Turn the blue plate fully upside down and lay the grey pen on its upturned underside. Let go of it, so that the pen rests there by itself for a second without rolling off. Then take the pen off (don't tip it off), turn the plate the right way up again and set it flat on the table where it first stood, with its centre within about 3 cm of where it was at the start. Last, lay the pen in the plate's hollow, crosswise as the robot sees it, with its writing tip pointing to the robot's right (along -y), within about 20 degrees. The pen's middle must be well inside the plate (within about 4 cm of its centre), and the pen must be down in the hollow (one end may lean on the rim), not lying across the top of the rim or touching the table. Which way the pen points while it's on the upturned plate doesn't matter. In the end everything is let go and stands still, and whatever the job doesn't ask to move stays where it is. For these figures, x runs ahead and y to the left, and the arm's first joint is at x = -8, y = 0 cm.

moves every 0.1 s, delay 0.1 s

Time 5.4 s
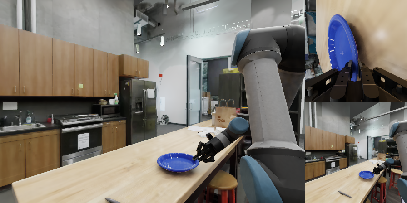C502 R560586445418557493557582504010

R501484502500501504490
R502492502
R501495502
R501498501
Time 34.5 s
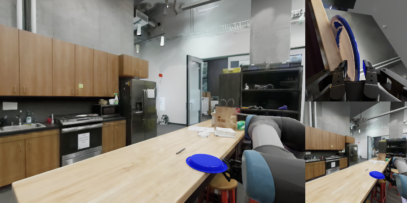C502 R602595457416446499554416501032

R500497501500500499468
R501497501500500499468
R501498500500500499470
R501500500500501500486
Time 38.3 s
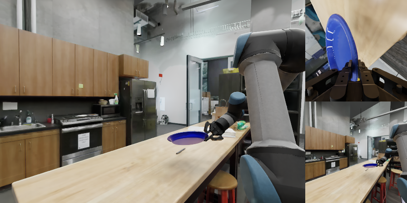C502 R572560450419550468559573464010

R475531490537498501490
R479540491528499501490
R481546492521499501490
R488546496510499501490
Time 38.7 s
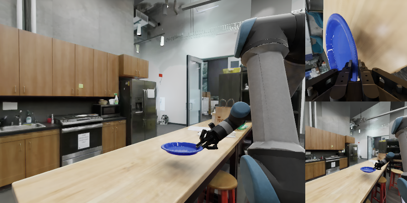C502 R564573447418557490557582499010

R493542497504499500490
R498531499
R498524499
R499516500
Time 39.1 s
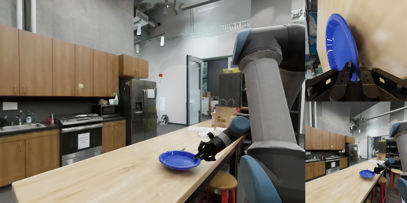C502 R562586446418557494557582504010

R499514499
R499508499
R499504499
hold
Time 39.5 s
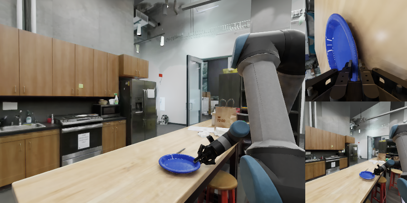C502 R562591446418557494557582504010

hold
R499501499500500500515
R500501499500500500515
R500500499500500500515
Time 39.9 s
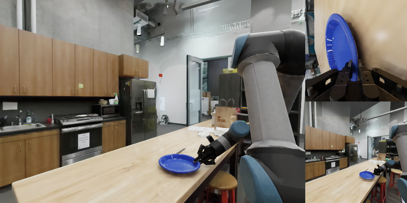C502 R561591446418557494557582504015

R500500500500500500505
R508497501
R516494502
R526484503500500497500
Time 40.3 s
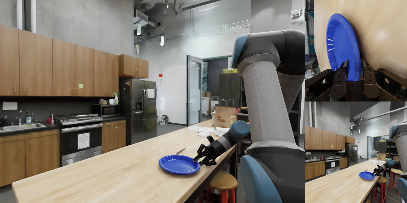C502 R563591446418557493557582504025

R530476503501499495500
R524464505500499486500
R514458507499500480500
R504463520494504474505
